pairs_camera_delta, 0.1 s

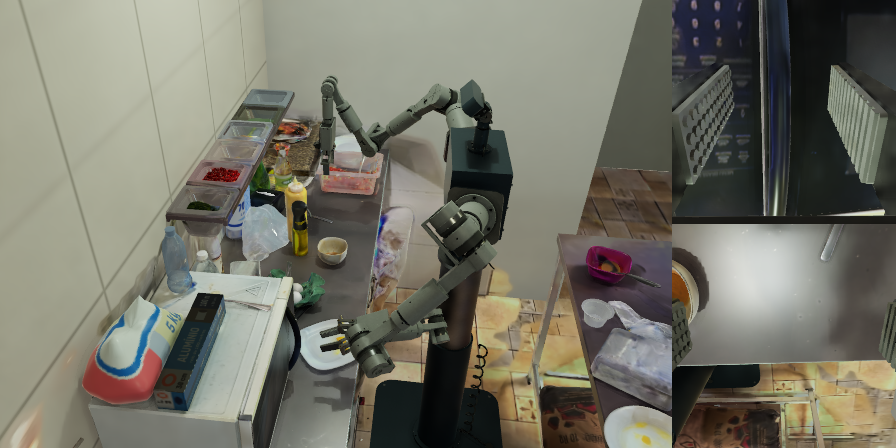R -28 -213 2279, 1 82 58, 17 -57 80, 81. L -32 339 1715, -95 27 13, 4 56 -83, 46. Camera 1404, 0 -83 -56

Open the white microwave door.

R: position x=+0 y=+0 z=+0 | L: position x=-25 y=+2 z=+1 rotation rx=+0.4 ry=-0.4 rz=+0.4 grip=+1
